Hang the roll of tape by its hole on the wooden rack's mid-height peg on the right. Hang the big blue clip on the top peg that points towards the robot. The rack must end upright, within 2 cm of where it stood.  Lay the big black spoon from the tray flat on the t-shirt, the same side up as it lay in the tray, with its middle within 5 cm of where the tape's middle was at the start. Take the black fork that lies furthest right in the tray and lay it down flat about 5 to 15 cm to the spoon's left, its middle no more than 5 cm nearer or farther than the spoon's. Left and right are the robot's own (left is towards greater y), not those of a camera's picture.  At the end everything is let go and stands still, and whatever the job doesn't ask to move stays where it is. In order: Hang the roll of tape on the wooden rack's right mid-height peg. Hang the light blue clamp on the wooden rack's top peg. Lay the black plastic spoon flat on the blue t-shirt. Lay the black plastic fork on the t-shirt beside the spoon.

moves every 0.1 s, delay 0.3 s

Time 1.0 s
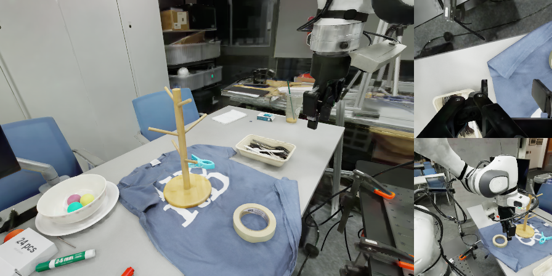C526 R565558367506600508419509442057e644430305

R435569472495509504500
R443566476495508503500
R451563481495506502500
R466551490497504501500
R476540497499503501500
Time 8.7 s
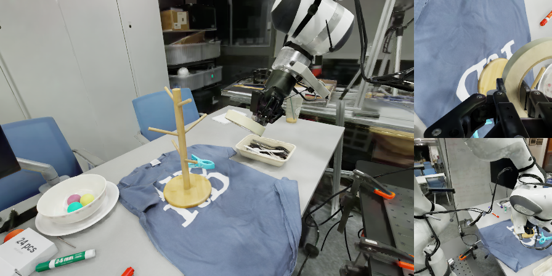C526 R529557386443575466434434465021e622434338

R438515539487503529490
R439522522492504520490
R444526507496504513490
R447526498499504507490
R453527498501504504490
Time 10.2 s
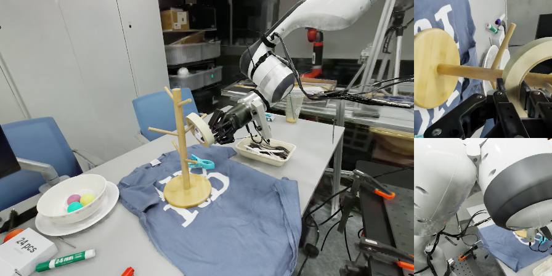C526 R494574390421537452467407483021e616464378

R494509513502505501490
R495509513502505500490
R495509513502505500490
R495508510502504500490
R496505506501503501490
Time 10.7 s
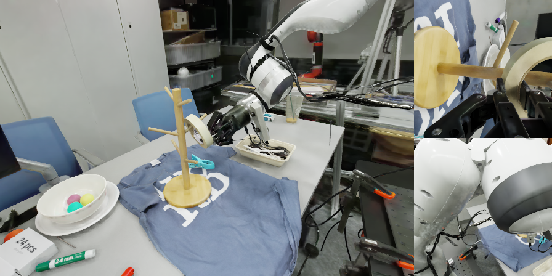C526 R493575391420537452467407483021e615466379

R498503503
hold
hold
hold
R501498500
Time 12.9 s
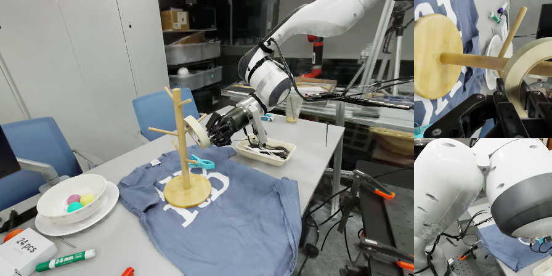C526 R491577394418537456467407482031e615467380

R502502499500500499505
hold
hold
hold
hold
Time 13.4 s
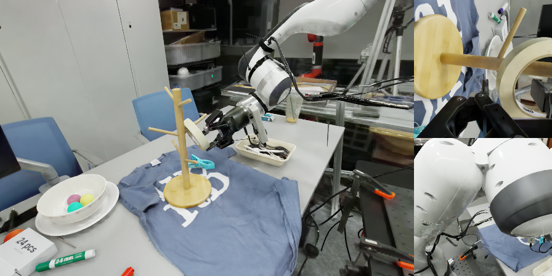C526 R492576393418537456467407482054e615466380

R511494507
R522486513
R532487521508497496500
R539489525515493492500
R531500521522489488500
R520510516527487484500
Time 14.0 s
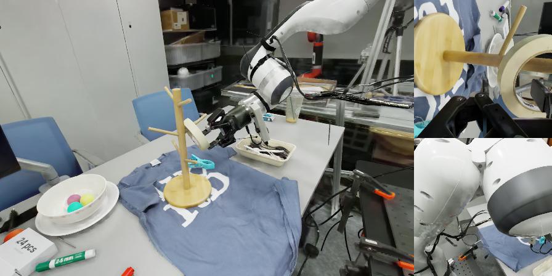C526 R495575397418539459466408481054e616464378

R508519511530487482500
R500525508532486481500
R497528508532486481500
R498529511532486482500
R500529514532487482500
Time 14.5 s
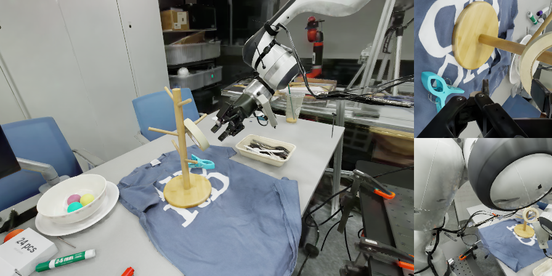C526 R503578406432565466455426449054e613457371

R501529515532487482500
R501529515532487482500
R500528515532487482500
R500526513528488484500
R500523511525489486500
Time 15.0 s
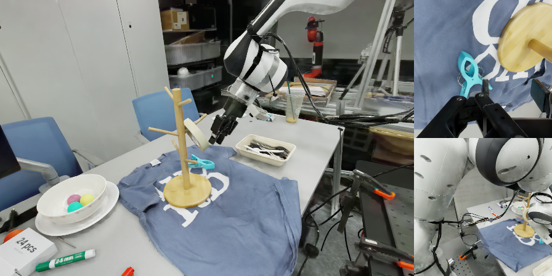C526 R502587411453588490453465419054e600456363

R500520509519491489500
R501518508514493491500
R501516506509495494500
R501515505505496496500
R500514504503496497500
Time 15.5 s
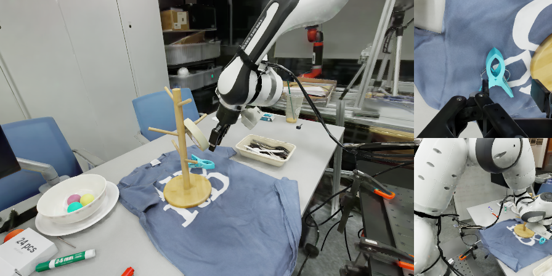C526 R502592414467593513458498409054e588457353

R500513503502497497500
R500513503502497497500
R499513502502497497500
R498511501501497498500
R496508501
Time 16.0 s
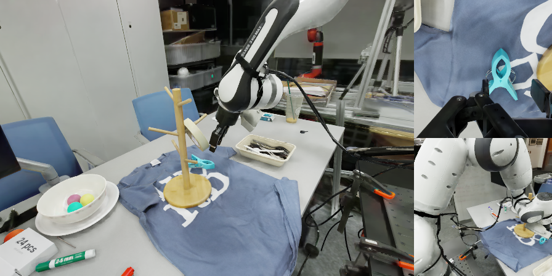C526 R503594415469594516460502408054e585458351

R495504502
R496501503
R497499502
R499498501
hold
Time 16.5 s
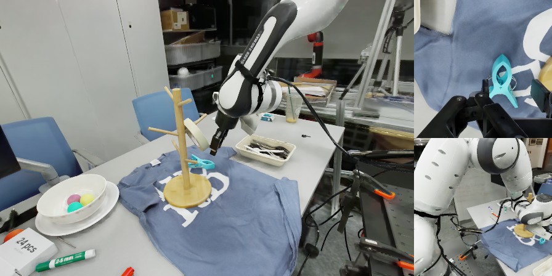C526 R502596415470594516462503408054e584459352

hold
hold
R502500499
R502500499
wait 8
R497509500
R493519501
R487533504
R481544507
R477545510
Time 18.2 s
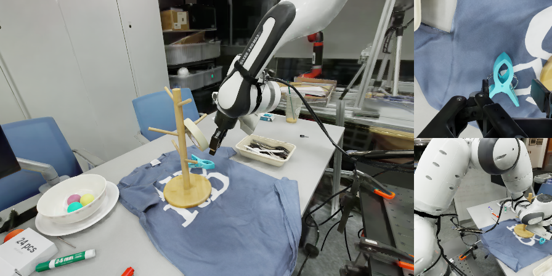C526 R502597416470594516462503408054e583461353

R476542512
R478532512502501503500
R481523511502501503500
R484513509502501503500
R486506507502501503500
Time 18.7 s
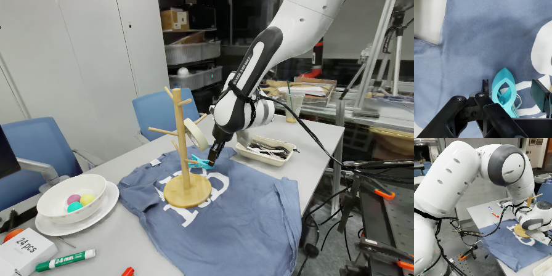C526 R500611416472595514463503407054e578469356

R488502506502500503500
R489500505
R490500504
R491501504
R493502503
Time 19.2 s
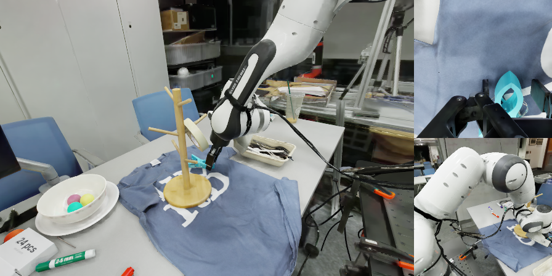C526 R498614417471595515463503407054e576474357

R495503502
R498502502
hold
hold
hold
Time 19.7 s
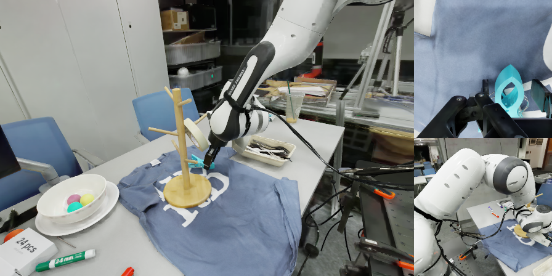C526 R496615418469594516462504407054e576475358

hold
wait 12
R501499499500500499460
R501499499500500499460
R501499499500500499460
R501499499500500499460
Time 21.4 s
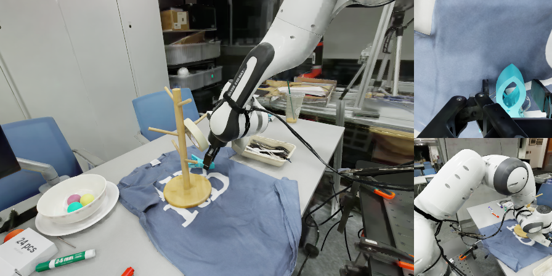C526 R495615419469594516462504407051e576476358

R501499499500500499467
R501499499500500499467
R501499499500500499467
hold
hold
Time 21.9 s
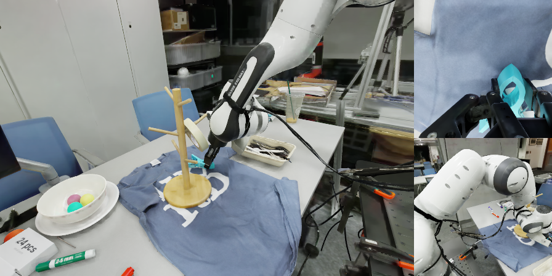C526 R495615419469594516462504407034e576476358

hold
hold
hold
hold
hold
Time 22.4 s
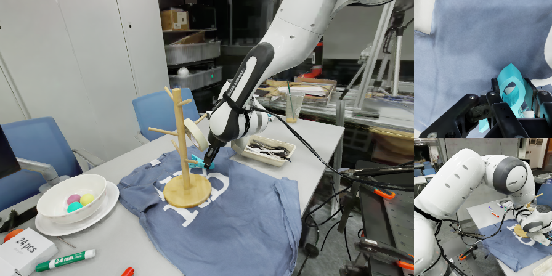C526 R495614419470594516462504407034e576475357

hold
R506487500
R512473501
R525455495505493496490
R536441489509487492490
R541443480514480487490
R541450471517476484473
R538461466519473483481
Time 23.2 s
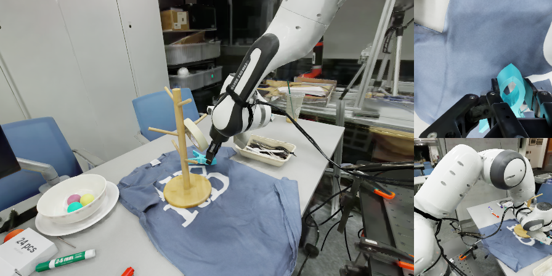C526 R500606419472594519466509406028e578468352

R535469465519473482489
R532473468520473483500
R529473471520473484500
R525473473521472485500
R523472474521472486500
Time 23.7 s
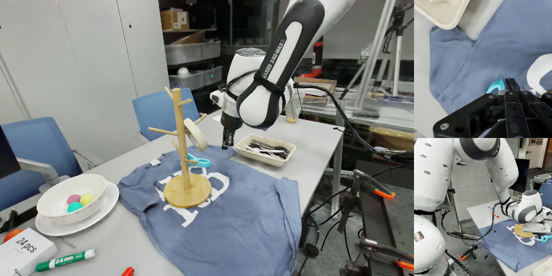C526 R514590410486593534502535406000e580453331

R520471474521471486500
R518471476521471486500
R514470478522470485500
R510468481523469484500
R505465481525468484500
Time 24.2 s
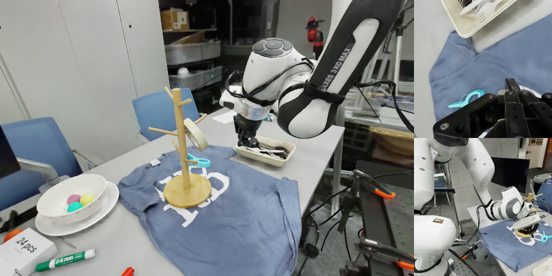C526 R527581398492586551539550423000e583449304

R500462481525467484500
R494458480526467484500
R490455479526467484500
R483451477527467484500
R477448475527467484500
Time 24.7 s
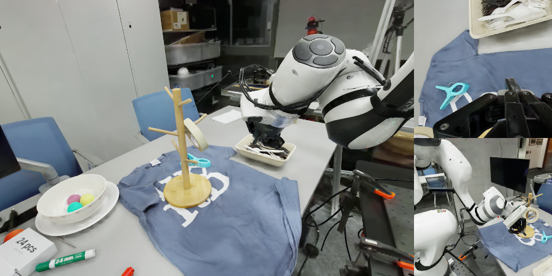C526 R535572387490574566572551454000e591453277

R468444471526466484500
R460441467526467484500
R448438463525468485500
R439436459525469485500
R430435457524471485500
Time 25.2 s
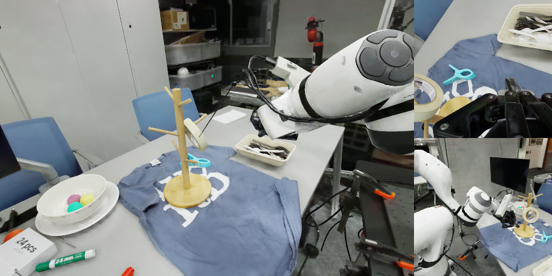C526 R532558375477559578592540497000e605461256

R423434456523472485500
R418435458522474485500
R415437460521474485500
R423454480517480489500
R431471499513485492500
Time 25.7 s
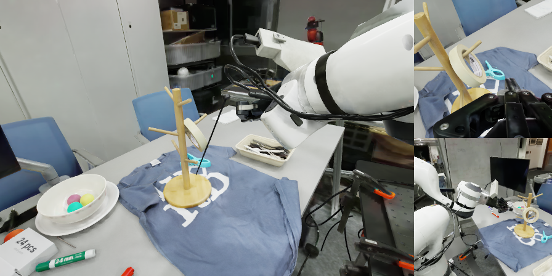C526 R514540361461545580592517535000e617465248

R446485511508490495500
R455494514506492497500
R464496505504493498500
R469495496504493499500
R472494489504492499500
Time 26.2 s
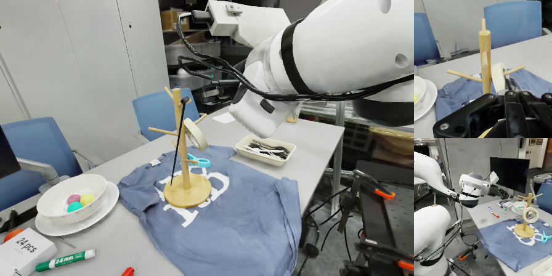C526 R498531361454540580587504548000e612465249

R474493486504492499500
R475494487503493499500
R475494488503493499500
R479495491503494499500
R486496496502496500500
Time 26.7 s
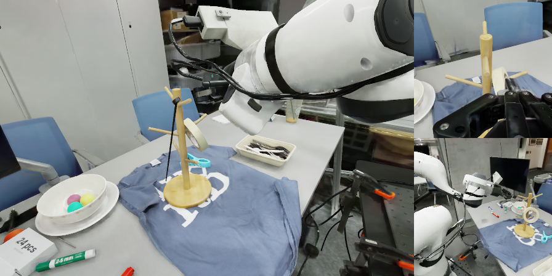C526 R496531363453539579587503550000e607467250

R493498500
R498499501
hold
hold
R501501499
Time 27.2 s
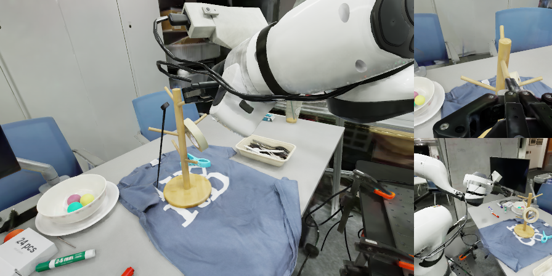C526 R491530361449537578584501554000e605469249

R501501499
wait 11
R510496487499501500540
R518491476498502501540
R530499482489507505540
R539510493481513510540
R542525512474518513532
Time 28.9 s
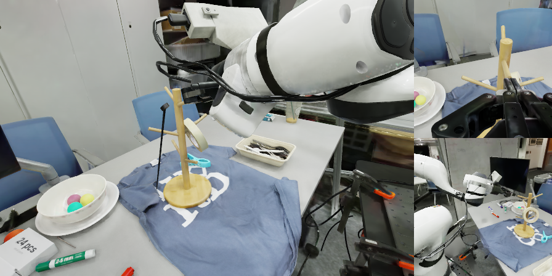C526 R491529358449537577584501555013e607468249

R540535525471520514522
R536538531469520514513
R531538532469520515500
R528538531468519516500
R526538531468519517500
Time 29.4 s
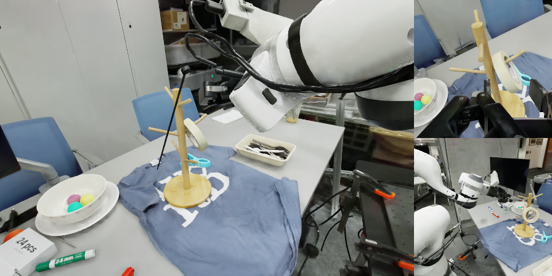C526 R504536360456549575590528534054e613459254

R525539529468518517500
R525539528468518517500
R523539527468519518500
R521539526468519518500
R517538526469520517500
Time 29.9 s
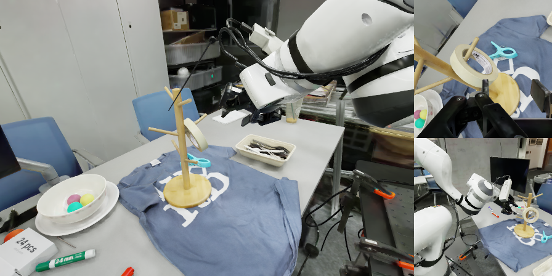C526 R516549372461567564585552497054e606448271

R514536527469521517500
R508534528470522517500
R502530529471522517500
R495527532472524516500e501496597
R492527534472525515500e503503595
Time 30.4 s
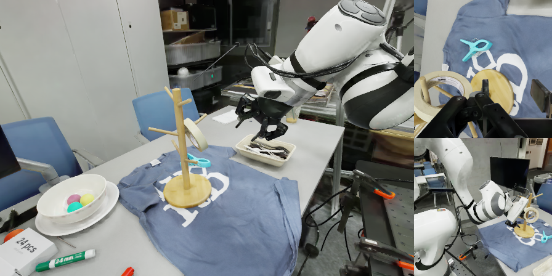C526 R525566383462580547568558455054e597440298

R488529538471528514500e504510594
R486534542471531512500e507517598
R481539547470535509500e515524605
R479543548470536506500e521529607
R479539542473532505500e522529595
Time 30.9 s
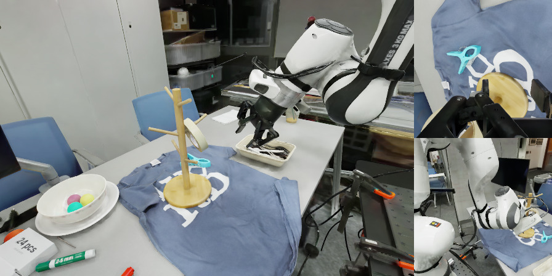C526 R523573392458584534543551426054e597439325

R470542546472536504500e524538600
R462545550471539503500e521547600
R450546553470542501500e511557595
R439546554470543500500e499565587
R435543546472539499500e488567571
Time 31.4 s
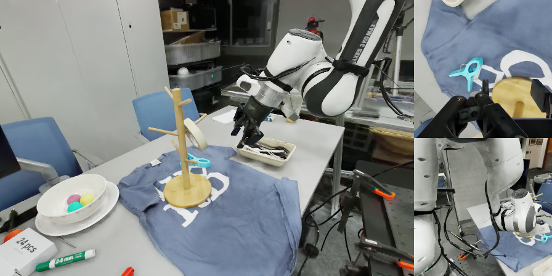C526 R519580402463589525516533407054e601444347

R438543534476532498500
R453542518482522497500
R467539510486515496500
R482534503490509496500
R492528499493505496500
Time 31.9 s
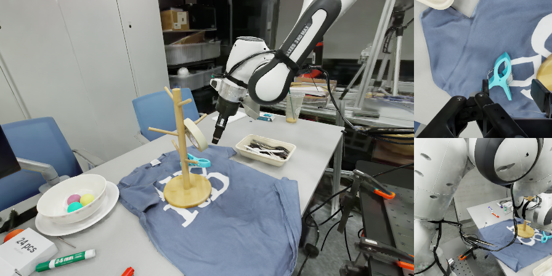C526 R500587420471595515473507404054e601457366

R499525496495503496500
R503522494496502496500
R504522492496501496500
R504522492497501496500
R503519493497501497500
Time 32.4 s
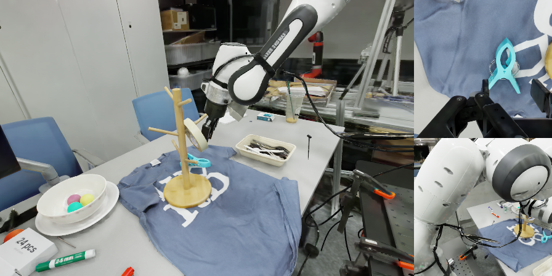C526 R494590423472595511466502406054e597465370

R501513496
R501507500
R501501502
R501498502
R502497502
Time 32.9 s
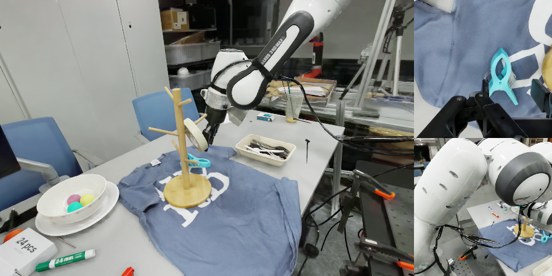C526 R495596420475597508465499406054e596467371

R502498501
R502498500
R502499500
R502499500
R502499500
R502498500
R502498500
R502498500
R502498499
R502499499
R502500498
R502500498
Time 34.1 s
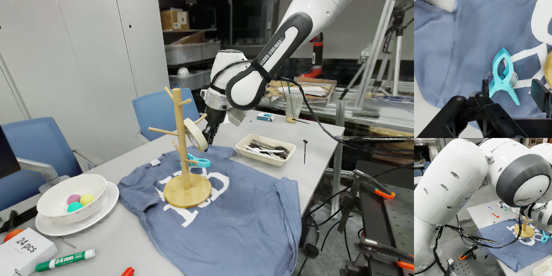C526 R495595421475597509465499406054e596468372

R502500498
R502500499
hold
hold
hold
hold
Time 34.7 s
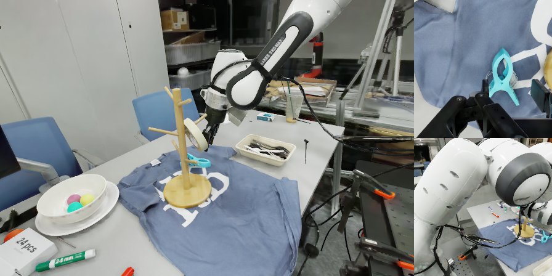C526 R496595421476597509466500406054e596468371

hold
R497511500
R495521501
R491536502
R485549503
R480551505
R477549508500500503500
R477539509500500504500
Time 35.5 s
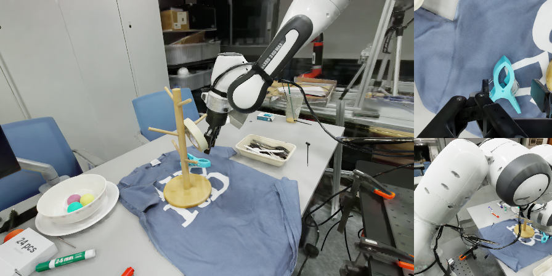C526 R497601420479597509465501406054e594470372

R479529510501500504500
R482519509501500504500
R484512508501500503500
R486508507501500503500
R487507506501500503500
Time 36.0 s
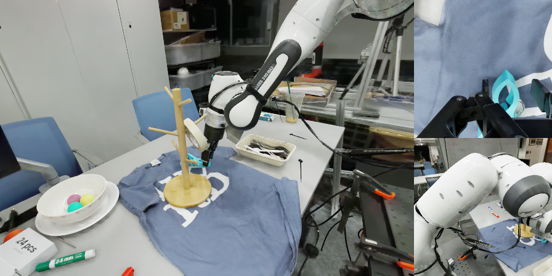C526 R495613420479597508466500406054e590478374

R489508505
R490508505
R491508504
R493507503
R495504502
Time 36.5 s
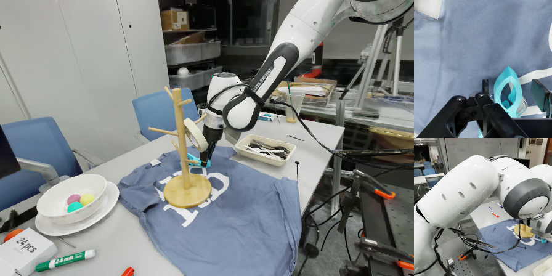C526 R493613421478597509466501406054e589481374

R498501501
hold
R501497500
R501497499
R502498499
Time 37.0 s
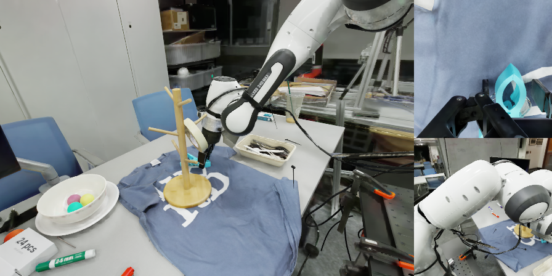C526 R491615422476597509465500406054e588483375

R502498499
R502498499
R502498499
R502498499
R502498499
R502498499
R502498499
R502498498
R502499498
R502500498
R502500498
R502500498
hold
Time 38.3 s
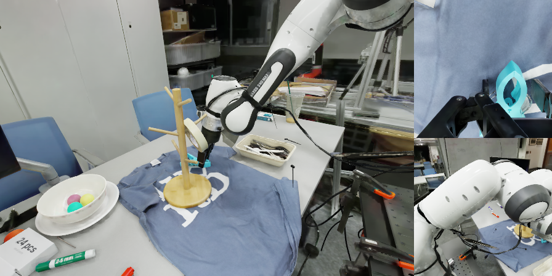C526 R491615422476597509465500406054e588483375

hold
R501500500500500500460
R501500501500500500460
R500500501500500500460
R500500501500500500460
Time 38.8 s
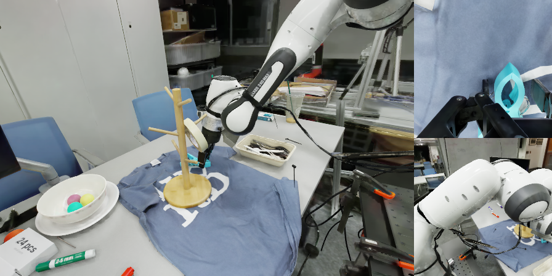C526 R491615422476597509466500406051e588483375

R500501501500500500467
R500501501500500500467
R500501501500500500467
hold
hold
